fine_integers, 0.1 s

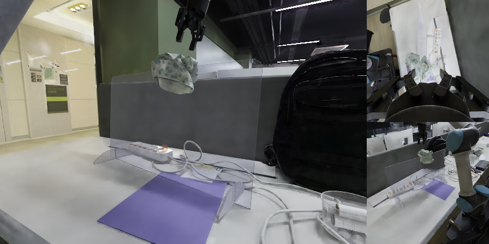R 637 -18 496, -10 28 -95, 97 -19 -16, 71. Camera 14 -324 295, 88 45 -13, 45 -89 1
63698,-1807,49574,-22224,-17851,-1405,7070

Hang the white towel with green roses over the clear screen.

59335,-901,53864,-22776,-18553,-2611,8478
